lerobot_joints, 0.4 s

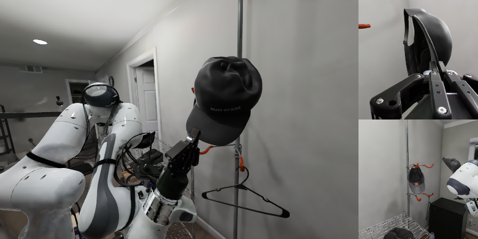R joints 47 43 -77 -163 -140 49 -3, 366 -280 352, 51 -12 85, -85 -22 48, 6. Camera 135 -519 444, 59 79 -15, 80 -60 -4
{"j1.pos": 46.6, "j2.pos": 42.7, "j3.pos": -76.7, "j4.pos": -163.0, "j5.pos": -140.4, "j6.pos": 48.8, "j7.pos": -2.7, "grip.pos": 7}

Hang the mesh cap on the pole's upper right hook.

{"j1.pos": 59.4, "j2.pos": 46.7, "j3.pos": -85.6, "j4.pos": -161.1, "j5.pos": -144.3, "j6.pos": 62.6, "j7.pos": -5.2, "grip.pos": 0}
